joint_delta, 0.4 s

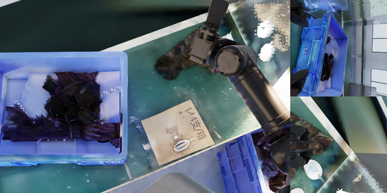R joints -29 -29 18 -78 -83 32 -68, 580 -401 46, 43 -40 -81, -69 -73 -1, 10. L joints 74 6 7 -148 9 -4 -5, 259 232 190, 95 -12 -29, -12 -99 3, 92. Camera 134 2 1101, 30 -12 -95, -38 -93 0

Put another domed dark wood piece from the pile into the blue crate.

R547469525414541489540554
